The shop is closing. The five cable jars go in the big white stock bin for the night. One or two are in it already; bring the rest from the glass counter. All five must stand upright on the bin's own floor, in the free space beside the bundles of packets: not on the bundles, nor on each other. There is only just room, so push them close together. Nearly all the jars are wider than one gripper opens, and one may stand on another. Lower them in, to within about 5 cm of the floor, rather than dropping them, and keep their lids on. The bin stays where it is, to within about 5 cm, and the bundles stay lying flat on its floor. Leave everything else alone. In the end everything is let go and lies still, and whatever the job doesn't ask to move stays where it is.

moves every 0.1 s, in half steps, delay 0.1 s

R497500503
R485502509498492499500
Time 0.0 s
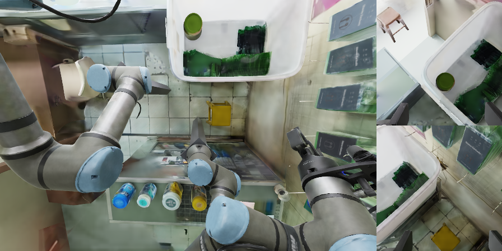C602 R576612220533588534572500431088 L449609344535587535570500429088

R471504518496484498500
R454508526494474498500
R437512534494466498500
R421514538493458497500
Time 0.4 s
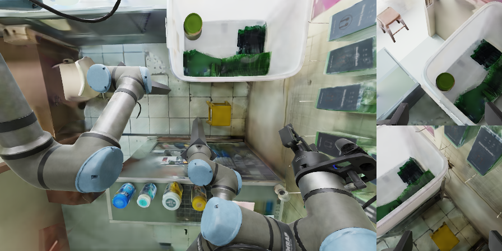C602 R570613223530589536580498440088 L449609344535587535570500429088

R407516538491450496500
R395518537489444495500
R386520531488438493500
R378522526488434493500
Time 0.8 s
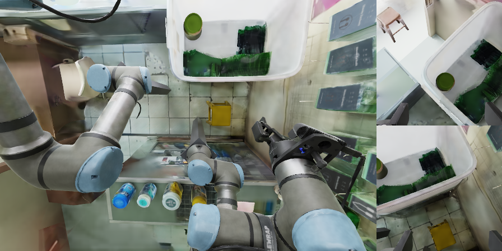C602 R553616230520590538595493468088 L449609344535587535570500429088

R375524518489430491500
R372526510489426491500
R370528498490422489500
R373528486490420489500
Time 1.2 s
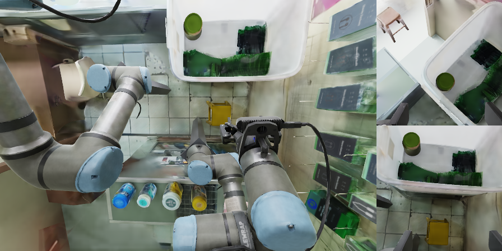C602 R530620233508592538598486513088 L449609344535587535570500429088

R379530478490418487500
R385530470492416488500
R392532462493416486500
R403534458495416487500
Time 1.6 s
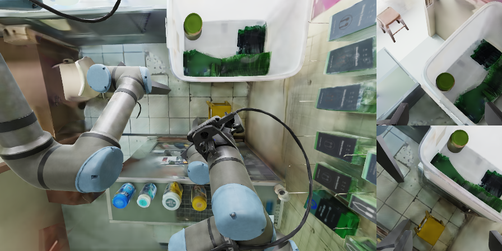C602 R507625229496594533577481561088 L449609344535587535570500429088

R411534453496418485500
R423534451496420485500
R430530450497422486500
R442530453497424488500
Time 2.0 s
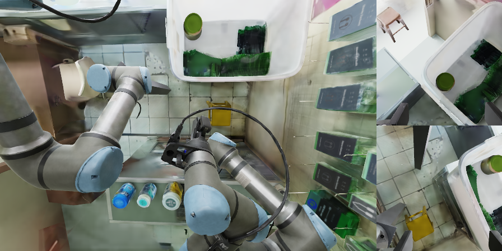C602 R491631221490596526534479592088 L449609344535587535570500429088

R450530454498428488500
R458530456498434488500
R465526461502438490500
R471524466502444490500
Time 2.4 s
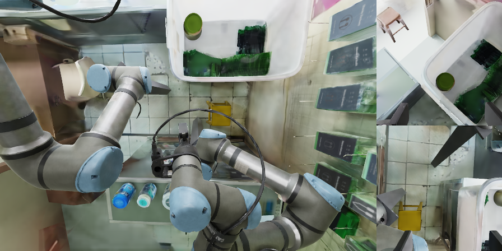C602 R482637213486597520489479597088 L449609344535587535570500429088

R478522471501452492500
R481518474501460494500
R486514481500468496500
R488510486502476496500
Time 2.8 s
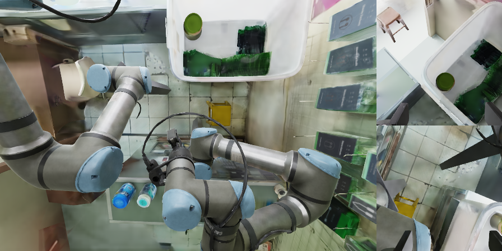C602 R478640207486598516460479589088 L449609344535587535570500429088

R495508491502486496500
R497504497501494498500
hold
hold
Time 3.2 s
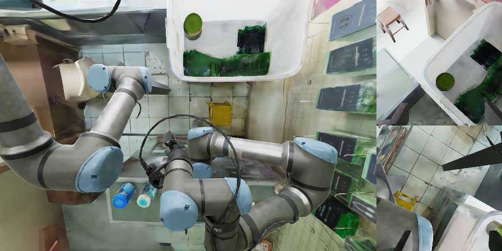C602 R477642206486598516452479585088 L449609344535587535570500429088

hold
hold
R494502498500498500500
R481502494501490498500
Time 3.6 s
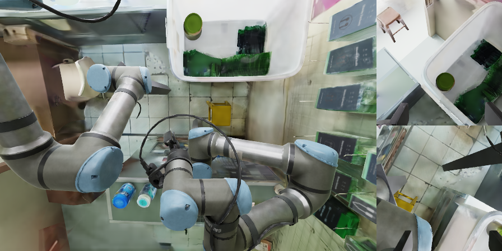C602 R477642206486598516452479585088 L449609344535587535570500429088

R460506487501482498500
R439510480502470496500
R419516470501462494500
R402520453501452492500
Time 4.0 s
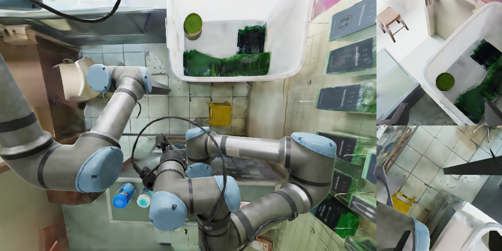C602 R469643203486598514441480578088 L449609344535587535570500429088

R393526436504446491500
R386530416504438491500
R385538398507432490500
R390544376505428489500
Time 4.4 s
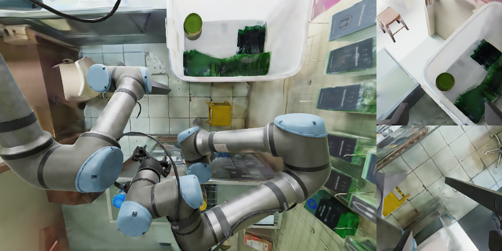C602 R449648191487598512416483552088 L449609344535587535570500429088

R404552354507424490500
R420556337507420488500
R440564321509416489500
R463568314511416490500
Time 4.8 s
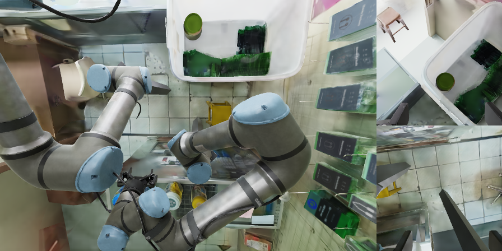C602 R432657164489599510401488506088 L449609344535587535570500429088

R489574308510414491500
R517576309512414492500
R540580317512416492500
R561580328512418492500
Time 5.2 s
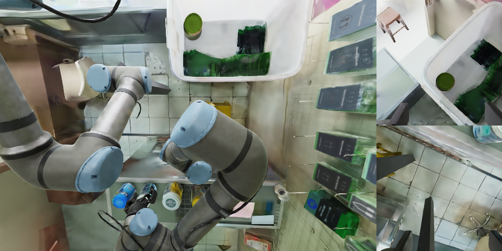C602 R431671129489599511412495453088 L449609344535587535570500429088

R578580344511420494500
R594576362511424494500
R602572381512430497500
R604568401512434498500
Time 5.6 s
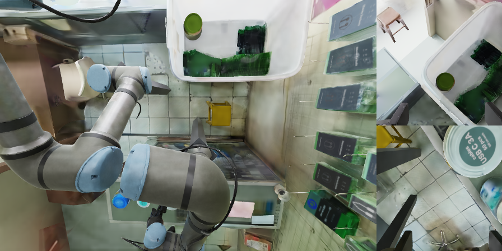C602 R446685101487598512446503416088 L449609344535587535570500429088

R600564419510440498500
R594556438508446497500
R582548452507456499500
R569538467506464501500
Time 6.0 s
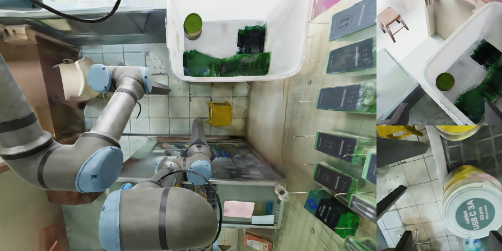C602 R464696086484598513480509403088 L449609344535587535570500429088

R549528478504474500500
R530516487503484499500
R513508495501492498500
R504502500
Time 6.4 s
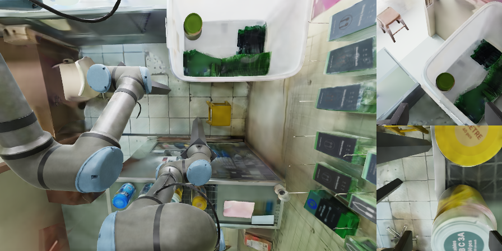C602 R473701083482598513495512401088 L449609344535587535570500429088

hold
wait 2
L505506493
L518522473496502500500
L536546442489506500500
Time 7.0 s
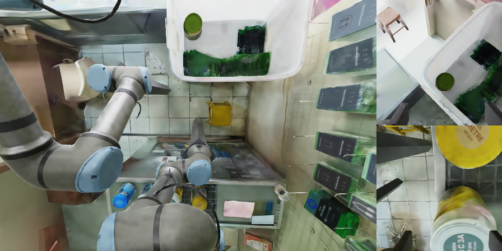C602 R473701083482598513496512401088 L449610343535587534570500429088

L553570407485510500500
L560592376480512502500
L560610347479514504500
L549624325475516507500
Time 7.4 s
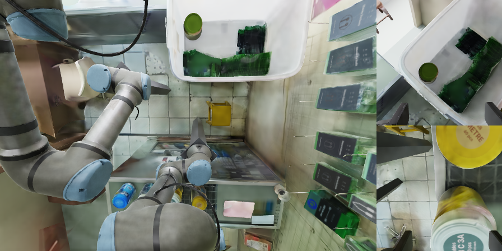C602 R473701083482598513496512401088 L459623326536590523566493425088

L532638309476518511500
L512644300476518516500
L486650296477520518500
L461650302481518520500
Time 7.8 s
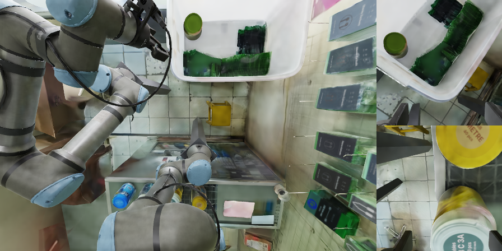C602 R473701083482598513496512401088 L464648291531595505558485420088

L436650315484518521500
L419644334488518523500
L407634357492518523500
L403620382495516522500
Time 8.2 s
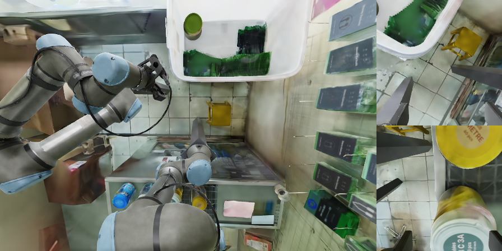C602 R473701083482598513496512401088 L452675258517598492550484415088

L405604407498514519500
L417586434500512515500
L435566454502508512500
L458540475501504507500
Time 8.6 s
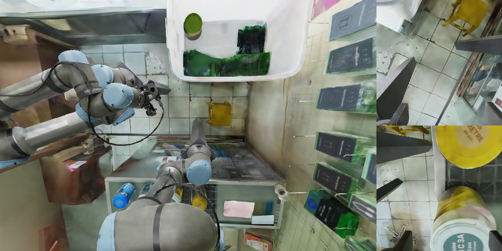C602 R473701083482598513496512401088 L436694242505599490544489411088

L482516490
L496504498
hold
hold
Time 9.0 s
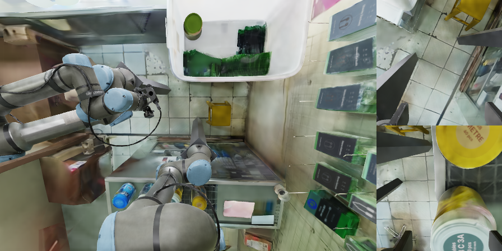C602 R473701083482598513496512401088 L433697240503599490544490411088

hold
L498498499
L496490494501504503500
L494480489502506505500
L493468482504508506500
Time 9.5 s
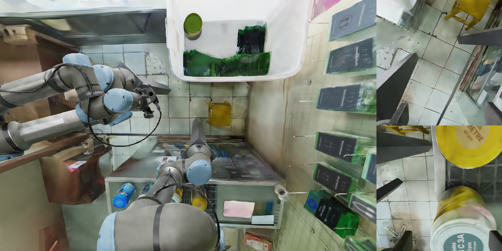C602 R473701083482598513496512401088 L432696239502600490543491410088

L492460477505510509500
L491454470507514509500
L494450465510516513500
L495446456512516512500
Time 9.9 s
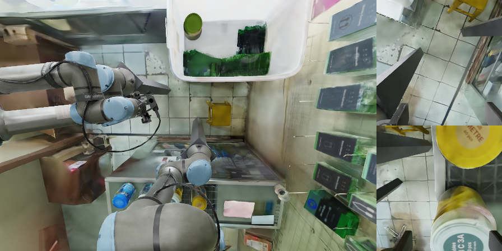C602 R473701083482598513496512401088 L431689234496600494536496407088

L496446448515518511500
L497448437516520509500
L497454427518522508500
L495460415522522505500
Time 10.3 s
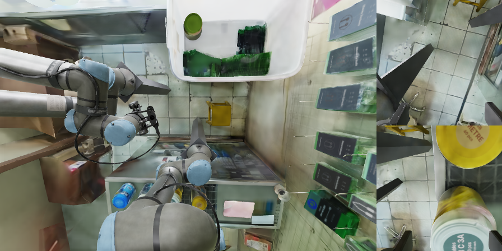C602 R473701083482598513496512401088 L430680224489599504525507403088

L491466405523522501500
L482474396522522499500
L472482388521522496500
L460490385520524494500
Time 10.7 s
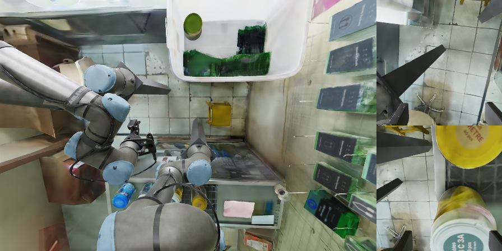C602 R473701083482598513496512401088 L427674207489597520511521403088

L450498383519524491500
L439504389516522489500
L432510396514520488500
L429514408512518488500
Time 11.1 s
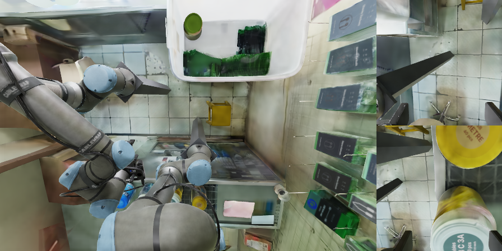C602 R473701083482598513496512401088 L418674186499595532499532405088

L432516420511516490500
L440514437508512491500
L454510454505508493500
L471506472502506494500
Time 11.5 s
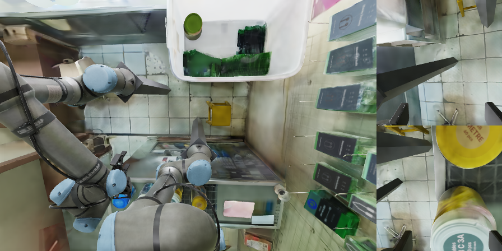C602 R473701083482598513496512401088 L406677173508592538492538408088

L488502488
L497500497
hold
hold
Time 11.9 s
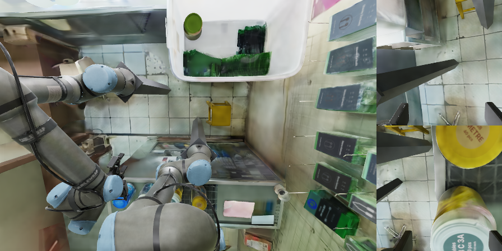C602 R473701083482598513496512401088 L404677170510592538491539408088

hold
L508500477497500501500
L528506421490498498500
L557516344483498495500
L581532278475498492500
L598552237472498490500
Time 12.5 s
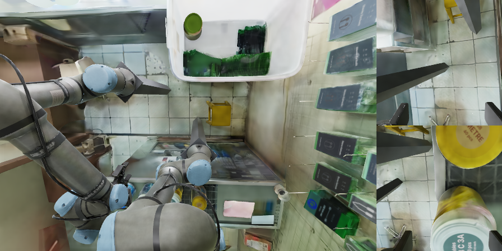C602 R473701083482598513496512401088 L410679152512594531492532406088

L605574223470498489500
L602588235472498490500
L591592269474500491500
L572584324477500492500
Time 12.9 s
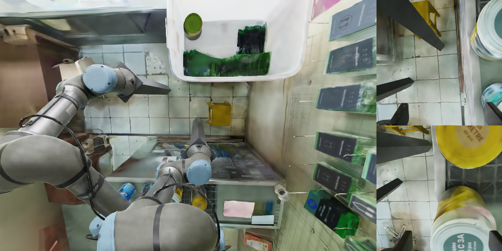C602 R473701083482598513496512401088 L428692103518597514495515401088

L545560391485500495500
L521528452494498498500
L505508489
L500502500
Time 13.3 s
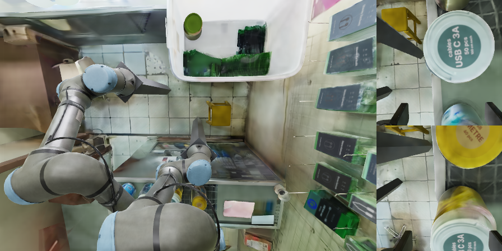C602 R473701083482598513496512401088 L436701084521598505496506400088

hold
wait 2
R500506491 L504506491
R501512483 L508512482
R500516474 L510516476
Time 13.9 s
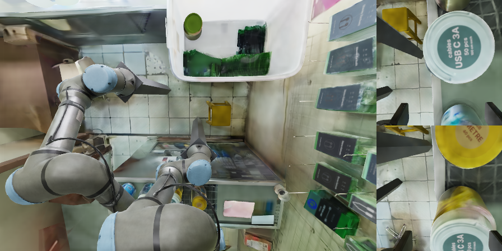C602 R473702082482598513496512401088 L436702084521598506496507400088

R502516475 L510516476
R501512478 L510512482
R500510485 L508510486
R500516491 L505518493
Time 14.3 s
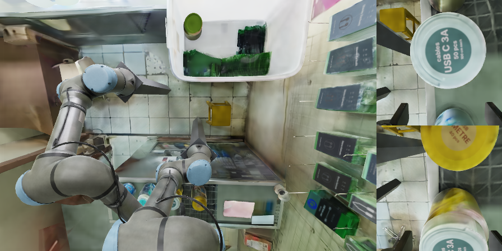C602 R473704078482598513496512401088 L438704080521598506496507400088

R500526496 L503526497
R500530500 L502530501
R500530500 L501530503
R500528500 L502528501
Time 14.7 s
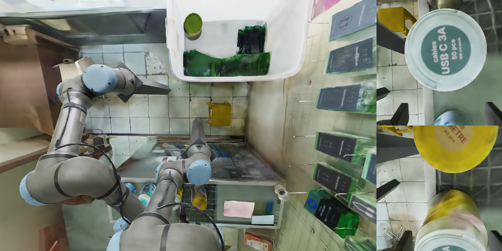C602 R473708077482598512496512401088 L438708079521598506496507400088

R500528500 L502528501
R499524502 L502524501
R499522502 L501522503
R499520502 L501520503
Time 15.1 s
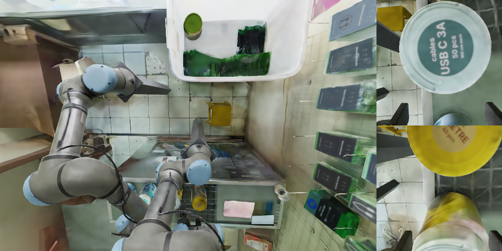C602 R473713077482598512496512401088 L438713079521598506496507400088

R500518500 L501520503
R500514500 L502516501
R500512500501500503485 L502514501500500500484
R499512502501500503485 L502512501500500500484
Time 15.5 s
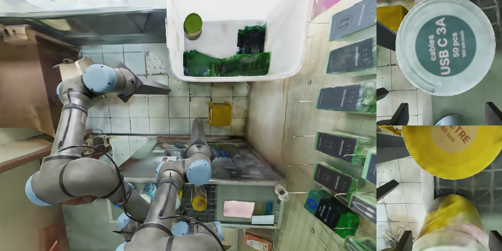C602 R473716077482598513496512401087 L438716079521598506496507400088

R500512500500500500486 L501512503500500500485
R500512500 L501512503
R500512500 L501512503
R501510503 L502512501
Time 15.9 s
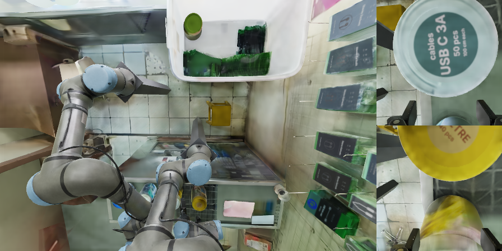C602 R473717077482598512496512401073 L438718079521598505496506400072

R501508503 L502510501
R499508502502500501482 L504508502500500500482
R497508501502500501482 L504506502500500500482
R498506499500500500483 L504504502500500500482
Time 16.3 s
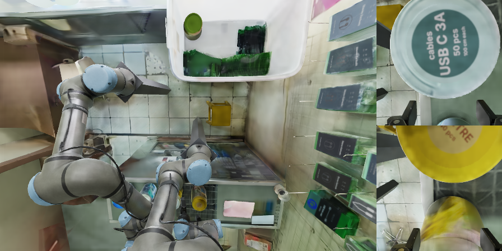C602 R473719077482598513496512401064 L438719079521598505496506400065

R498502499 L506502502
R497500501 L506500501
R495500502 L508500501
R496498500 L506500501
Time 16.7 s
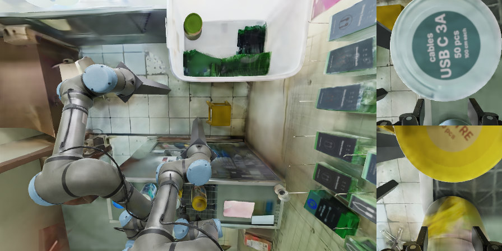C602 R473719077482598513496512401055 L439719079521598505496506400054

R496500500 L508500501
R496498500 L506498501
L506498501
R498498499500500500493 L503498499500500500493
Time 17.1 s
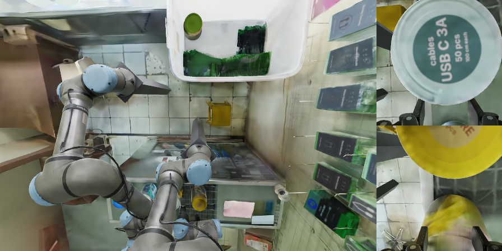C602 R472719077482598513496512401055 L440719079521598505496506400054

R500498500500500500493 L503496499500500500493
R500496500500500500486 L502494501500500500486
R500496500500500500493 L502496501500500500493
R500496500500500500493 L502496501500500500493
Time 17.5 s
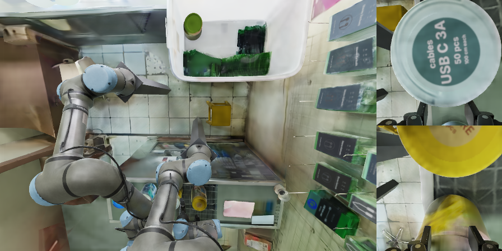C602 R472719077483598512496512401044 L440719079521598506496507400044

L503494499
L503494499
L503494497
L503494497
L503494497
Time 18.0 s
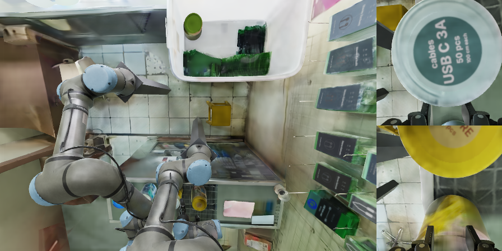C602 R472718077483598513496512401041 L440719079521598506496507400040

L503496497
L503496497
R496492500 L507486499
R494484499 L510478498
R494466499 L510460498
R496456500 L511444496
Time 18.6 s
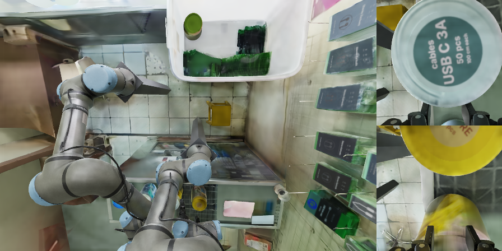C602 R472716077483598513496512401041 L439718079521598506496507400040

R496450500 L512438498
R495452502 L512440498
R495464502 L510452498
R495474502 L510464498
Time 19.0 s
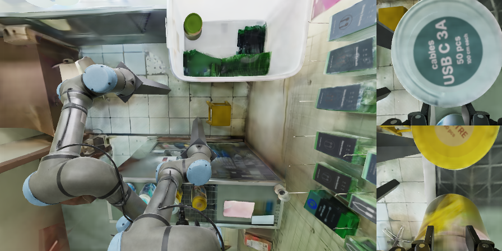C602 R472708077483598512496512401041 L439709079520598506495507400040

R496490500 L510478498
R496496500 L511484496
R496500500 L511488496
R497502503 L510488498
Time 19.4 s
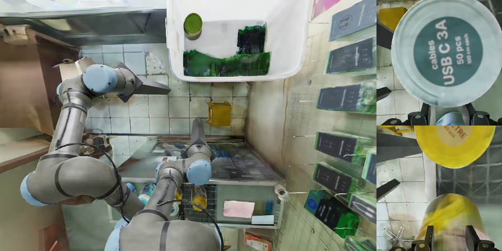C602 R472706077483598512496512401041 L439707079520598506495507400040

R497502503 L512490498
R497502503 L512490498
R495500502 L512490498
R495500502 L512490498
R493494506 L510484502
R492488508 L508476506
R485476524501504503500 L500466524498504499500
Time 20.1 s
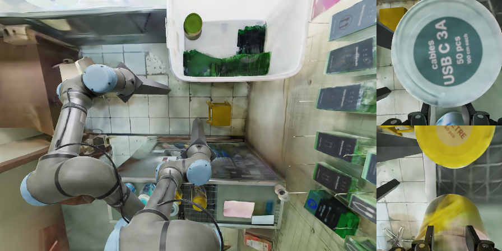C602 R472705077483598512496512401041 L439706079520598506495507400040

R480470537501506503500 L495458541
R470456559501508503500 L485448565498508499500
R465450570501508503500 L481440575499508497500
R462442582499510502500 L475432587499510497500
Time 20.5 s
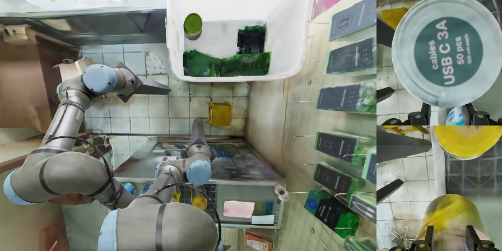C602 R468699084483598513492512401041 L436700088520598505492507401040

R462442584499510502500 L476430590499510497500
R460442583500510500500 L474432589498510499500
R462444577502510501500 L477434584498510499500
R464448574502510501500 L479438578496508498500
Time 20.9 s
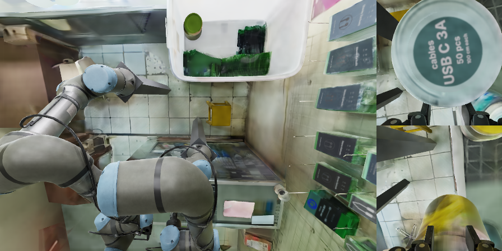C602 R462688099484598514486512402041 L430689105520598505485508401040

R467450571501510503500 L481440575497508497500
R467452566501508503500 L481444570497508497500
R468454564501508503500 L481446568499508497500
R469456563502508501500 L482448566498508499500
